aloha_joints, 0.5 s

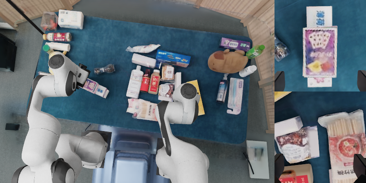R joints 1 -39 7 -165 5 126 60, 310 -210 217, 0 0 -100, -98 20 0, 85. L joints -7 -30 21 -153 6 122 69, 355 323 241, -3 -9 -100, -96 29 0, 85. Camera 141 -17 1507, 15 2 -99, 12 -99 0
[-0.129, -0.519, 0.368, -2.671, 0.112, 2.132, 1.212, 1.00, 0.019, -0.675, 0.120, -2.880, 0.090, 2.206, 1.047, 1.00]

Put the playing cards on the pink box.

done
